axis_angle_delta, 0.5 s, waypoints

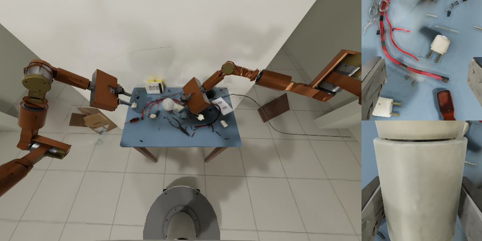R 643 8 135, -18 68 -71, 97 25 -1, 35. L 660 263 187, 22 -56 -80, -97 -19 -13, 44. Base. Head 0 62. Camera 299 2 640, 47 0 -88, 0 -100 0

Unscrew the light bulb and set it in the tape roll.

right position: 0.0 0.0 0.0; gripper: 0.0
left position: -1.8 -11.4 4.8; rotation: 0.10 -0.63 -0.77 47.5; gripper: 4.4
base: 0.0 0.0 0.0
head: 0.0 -0.1
